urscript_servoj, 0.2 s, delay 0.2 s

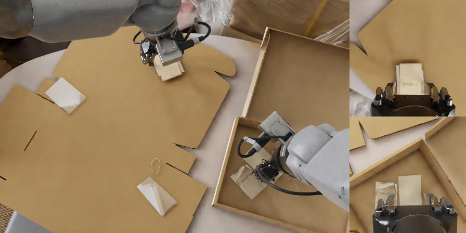R joints 23 50 -125 80 72 -9 -10, 399 -306 19, 7 15 -99, 91 -42 0, 58. L joints -5 -92 84 -38 1 -4 52, 548 -16 25, 4 -4 -100, -65 76 -6, 61. Camera 147 -187 1118, 25 9 -96, 35 -94 0
servoj([0.4007, 0.8705, -2.1784, 1.3993, 1.2540, -0.1538, -0.1814]) # right
rq_move(87) # right
servoj([-0.0878, -1.5981, 1.4729, -0.6716, 0.0151, -0.0768, 0.9015]) # left
rq_move(79) # left

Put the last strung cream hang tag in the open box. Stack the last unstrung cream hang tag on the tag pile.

servoj([0.4171, 0.8647, -2.1832, 1.4171, 1.2506, -0.1606, -0.1808]) # right
rq_move(76) # right
servoj([-0.0971, -1.5878, 1.4665, -0.6943, 0.0146, -0.0683, 0.9094]) # left
rq_move(68) # left
